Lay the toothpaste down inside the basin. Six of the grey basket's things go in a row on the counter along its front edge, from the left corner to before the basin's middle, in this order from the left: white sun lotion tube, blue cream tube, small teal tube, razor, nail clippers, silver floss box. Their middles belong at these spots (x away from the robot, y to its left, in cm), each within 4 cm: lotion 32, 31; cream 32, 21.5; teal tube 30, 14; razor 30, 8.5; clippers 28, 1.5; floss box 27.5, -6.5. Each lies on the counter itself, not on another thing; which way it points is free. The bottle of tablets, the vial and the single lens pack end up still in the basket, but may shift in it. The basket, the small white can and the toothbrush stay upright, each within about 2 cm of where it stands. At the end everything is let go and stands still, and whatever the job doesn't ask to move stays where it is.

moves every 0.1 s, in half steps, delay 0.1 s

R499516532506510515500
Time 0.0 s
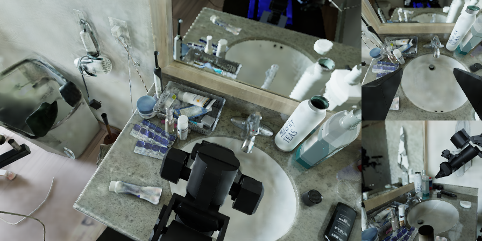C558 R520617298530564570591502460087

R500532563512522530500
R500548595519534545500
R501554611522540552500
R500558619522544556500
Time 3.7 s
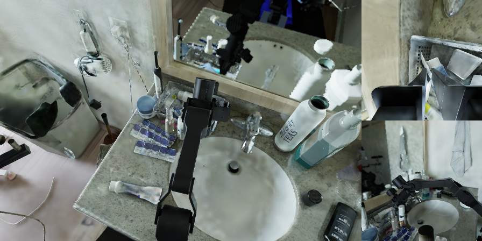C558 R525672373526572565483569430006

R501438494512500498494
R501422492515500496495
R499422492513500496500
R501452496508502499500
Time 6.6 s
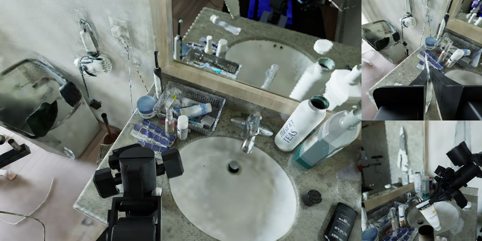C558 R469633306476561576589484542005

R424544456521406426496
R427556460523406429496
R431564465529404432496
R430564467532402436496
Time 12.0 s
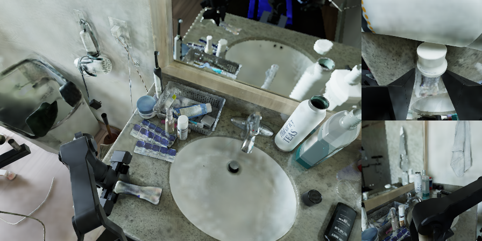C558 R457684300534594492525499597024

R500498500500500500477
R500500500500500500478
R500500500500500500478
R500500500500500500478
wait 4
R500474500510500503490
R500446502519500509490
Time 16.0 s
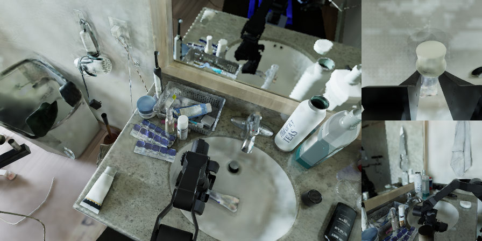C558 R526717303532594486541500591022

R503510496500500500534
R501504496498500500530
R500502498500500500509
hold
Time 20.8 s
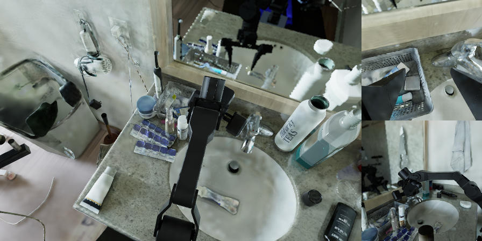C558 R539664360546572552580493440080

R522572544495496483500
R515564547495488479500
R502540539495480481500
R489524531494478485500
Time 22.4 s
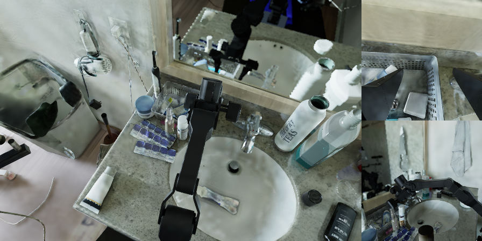C558 R532666375533563570593491464084

R499470496
R502492498
hold
hold
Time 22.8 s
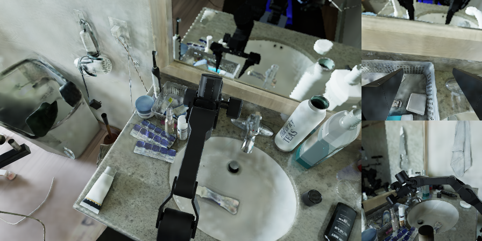C558 R532662375533561572593492464084

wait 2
R499518478490516511496
R499536453483534522500
R502554432478552525491
R504562422476560525500
R502558434479548517494
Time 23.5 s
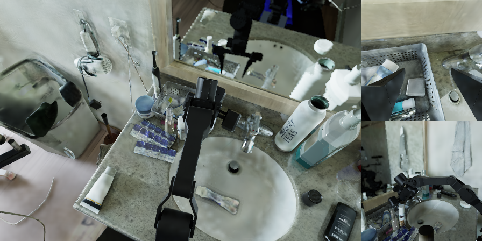C558 R533672362543576550578497438070

R503550452483534507500
R503540478488514500500
R503534494490502498500
R514516498493494495500
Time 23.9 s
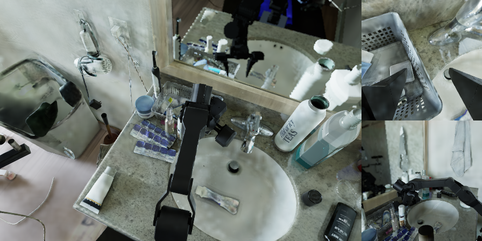C558 R533679356547581536568493427071

R525502496491494491500
R526502502492490487500
R523500510494486485500
R517502519498484486500
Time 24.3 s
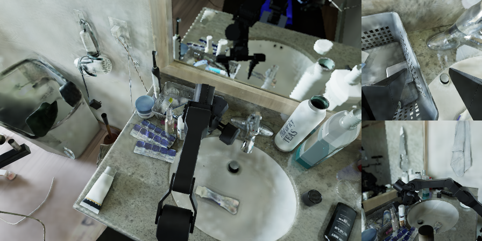C558 R537679357550578537573485433071

R512502524500482486500
R510500528500482486500
R510500528498482486500
R512502528500482484500
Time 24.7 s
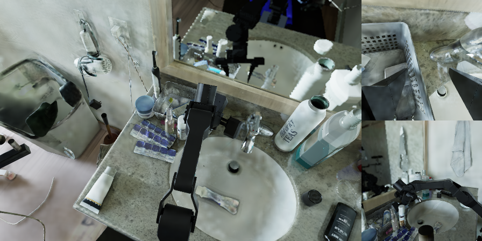C558 R539678362552573543578479442071

R512500528500484484500
R512502526500486484500
R510500526502486484500
R508478515505490491500
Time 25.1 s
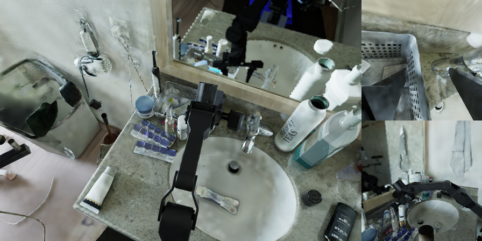C558 R541677369555566552582470451071

R501454504507496495500
R496418497516500498500
R490392498524500500500
R451438519532496531500
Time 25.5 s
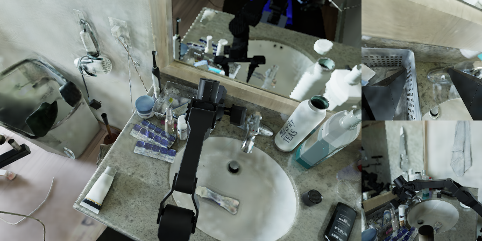C558 R541663369555560558582473450071

R415490540535490560500
R395524549533488578507
R398526547529488577507
R419518538521492564505
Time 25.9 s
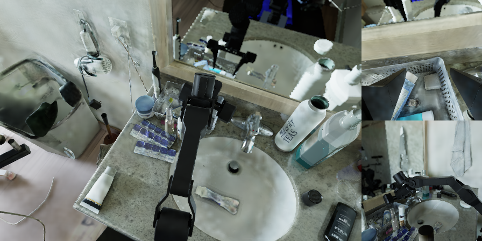C558 R525664376528563573586517453077

R439516529513494549500
R472508514506498525500
R491502505503500509500
hold
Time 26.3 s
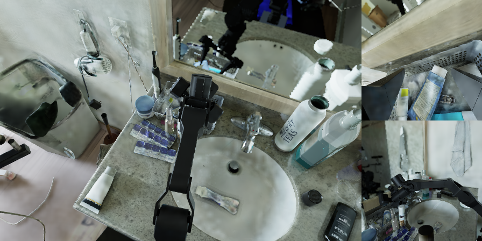C558 R515666381508561579578545457079

hold
hold
hold
R520508499496490475500
R539516498491482450500
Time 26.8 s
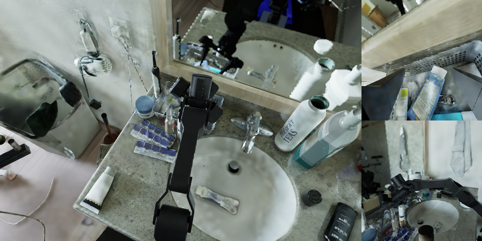C558 R516667381509561578581541458079

R549526497490484450500
R549534497489490464500
R539524496493498483500
R531510493497502493500
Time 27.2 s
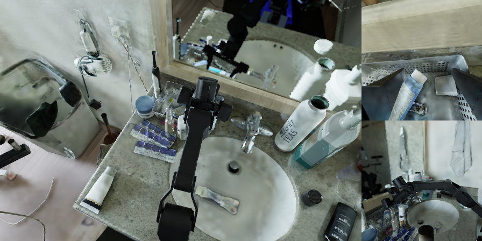C558 R526672380519563575593514465079

R528498490498504500500
R530500488498506500500
R494488497502508510500
R455478505509510524500
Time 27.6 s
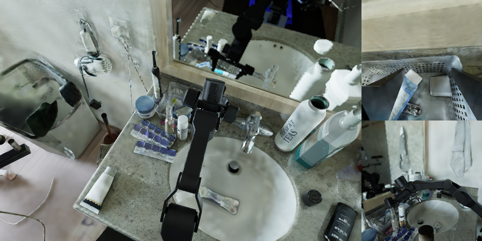C558 R530672379521564574591515461079

R432476508510516540500
R435476504511522548500
R465486503505516531500
R488494500500506510500
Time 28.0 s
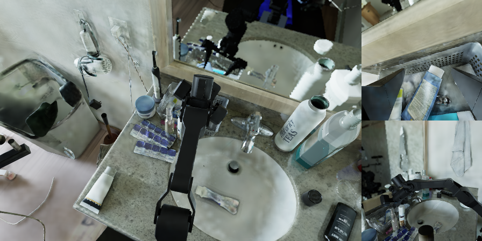C558 R518667380515563576577541451079

hold
hold
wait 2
R495516505498488488506
R490532511495476477506
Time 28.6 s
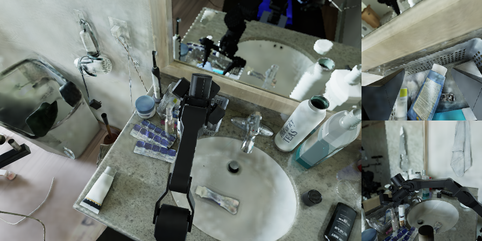C558 R518667380515564576579538453082

R493546509492482485500
R497550506492494497500
R499548504493502503500
R500546502492502501500
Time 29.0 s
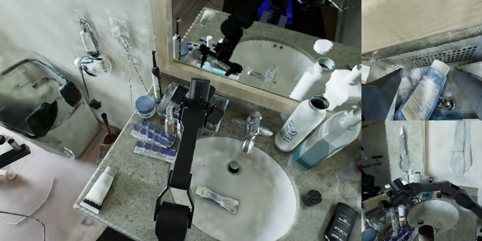C558 R517677382512566574586530458086

R495528505500508514487
R488508510508514530487
R495504507506518527484
R504510501501518518488
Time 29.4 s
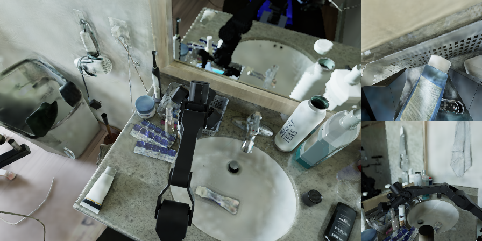C558 R516680383511566574579540453068

R508512499498514510486
R508512499498512510500
R506508499499508506460
R502504498500502502460
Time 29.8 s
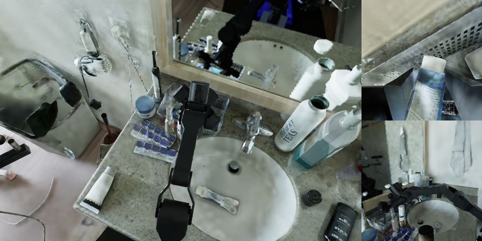C558 R517681383513567573570546446041

R500504498500500500460
R498506498500500500462
R500506500500500500462
R500506500498500500462
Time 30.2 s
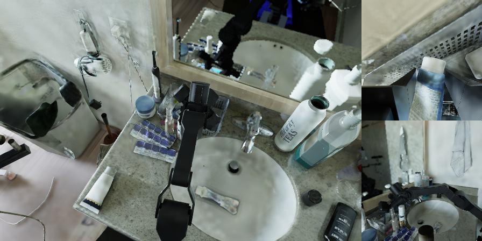C558 R517681383513567573570546446039

hold
hold
hold
hold
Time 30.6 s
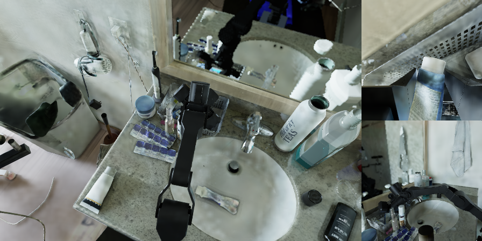C558 R517681383513567573570546446039

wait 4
R502488498502504498490
R500474498503508496490
R507460497505516491490
R511446496506520485490
R521434493512524477490
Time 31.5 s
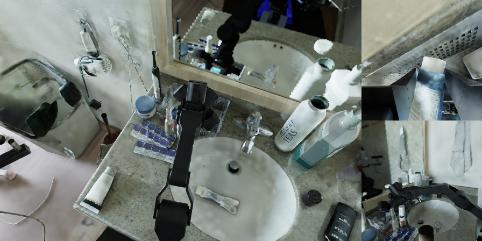C558 R519677382524565572568542440039

R526424492514526474490
R532418487518524476490
R535410481519518481490
R533412481512510488490
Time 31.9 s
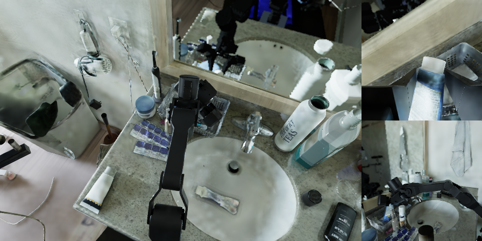C558 R524665380543555572565537433038

R529418482505506495490
R516448488
R503476496
R498492502
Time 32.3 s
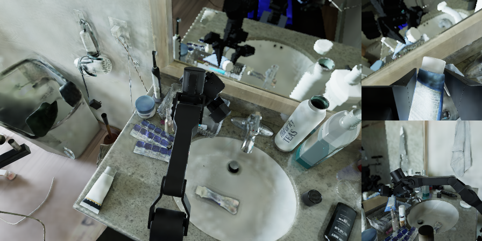C558 R529654377548551572564536432038

R500492500
R500488500
R500488500
R500490500
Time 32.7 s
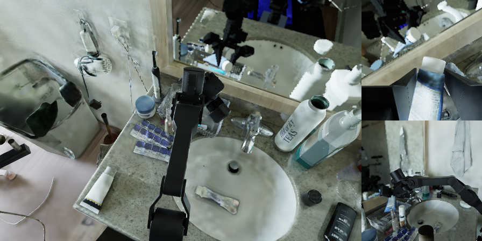C558 R528654377548551572564536432038

R500496500
hold
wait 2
R512468490506502499490
R523438479510504498490
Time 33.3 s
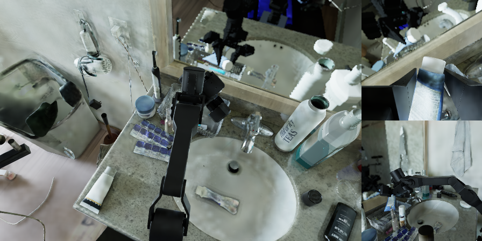C558 R529652377548550572564537432038

R518418448508500499490
R506416422
R482446396493490503490
R463474385483484503490
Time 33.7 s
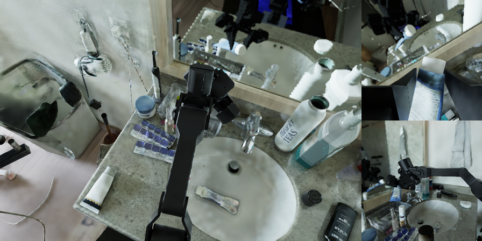C558 R531637365548547574564540434038

R456488380479482505490
R452488381479482507490
R433508397485478506490
R416532412489474504490
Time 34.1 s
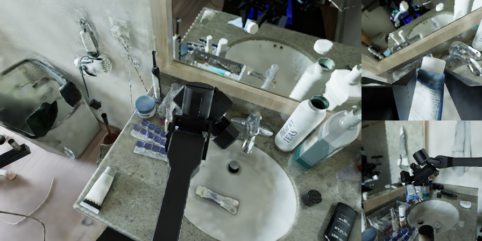C558 R521633339535559573571534438038

R401554436493470505490
R394562449497468506490
R392566455497466504490
R392566455499464504490
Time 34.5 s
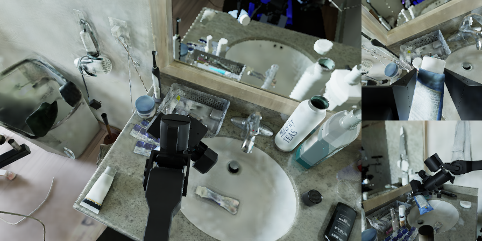C558 R500644328517562577582535454038

R392566455499464504490
R392564455499464504490
R396572454498464502490
R400576450498466502490
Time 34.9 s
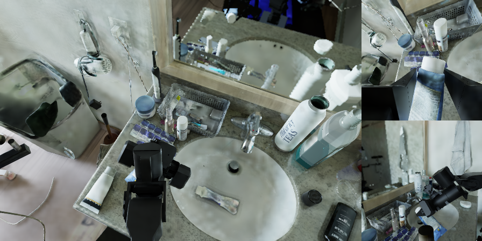C558 R478658319496563578590537475038

R419582451500472502490
R432586453500478502490
R459572465500486500490
R473556476500490500490
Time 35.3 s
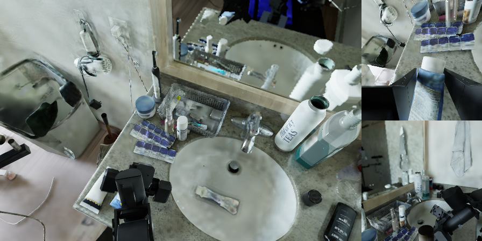C558 R464674309482563576592538490038

R488548486
R492548489
R497530493498498500521
R499516496498498500521
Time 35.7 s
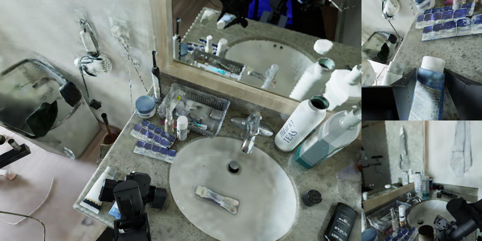C558 R462680308480561577592539493038

R500506498498498498520
hold
hold
hold
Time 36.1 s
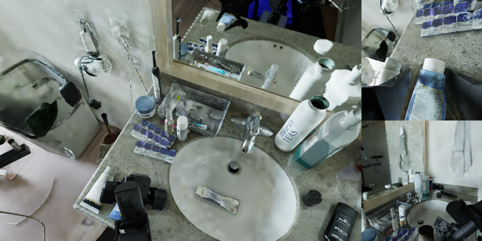C558 R462682307480563575592538493058

hold
R503470492
R506438485500502500500
R519406511500508500500
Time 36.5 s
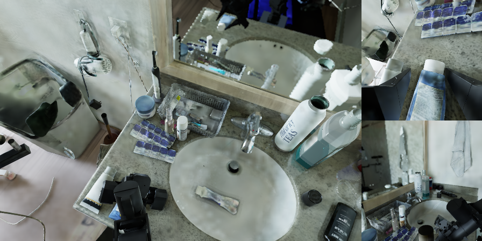C558 R463676306480563575592538493058

R530392543498512500500
R568408555496522497507
R602436548493530495507
R623456541489536494511
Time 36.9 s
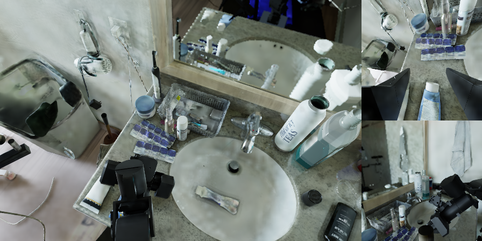C558 R476658315492565576591536478066

R627458540489536492506
R628460538489534494511
R628460538489532494506
R622466547490530497511
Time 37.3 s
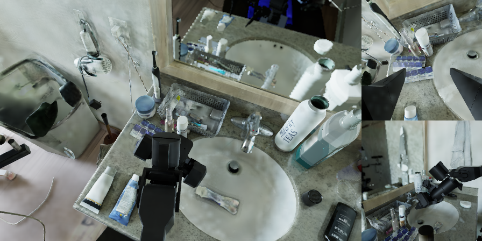C558 R501650323513570570584530455080

R618472559492530499506
R588492586500524502500
R562508611509518505500
R544520624513516508500
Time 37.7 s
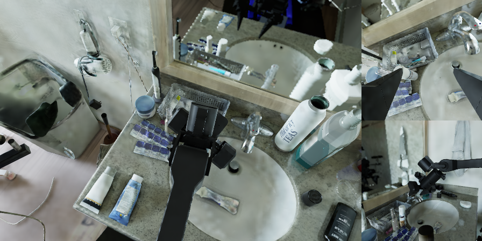C558 R520648340524571566575529441086

R539522625515514508500
R531520602513510508500
R525514577511508506500
R510506540506504503500
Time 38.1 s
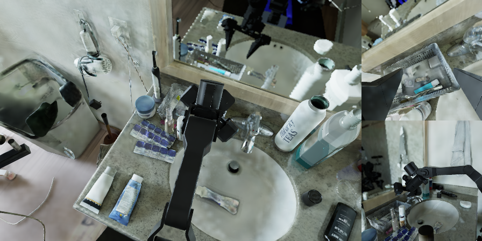C558 R527653360526567570568538438086

R504502513
hold
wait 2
R503512505494496489495
R507524509489492480495
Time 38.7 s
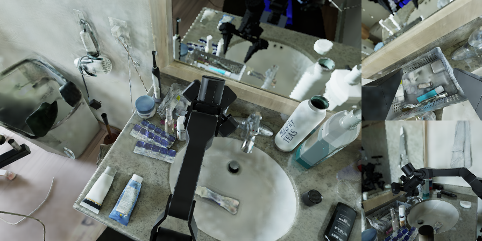C558 R528653362527566570568538438082

R512536514483488467490
R516544517479486462490
R517548519478486460490
R517548519476486460490
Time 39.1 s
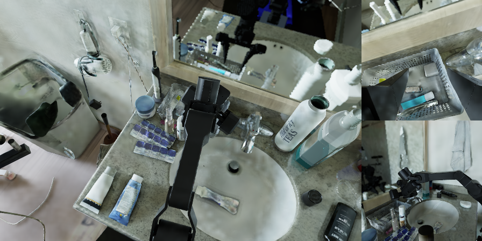C558 R530662365537567564581511442068

R517546519476486460490
R515544519474484462490
R513544518475486466490
R514538516477488468490
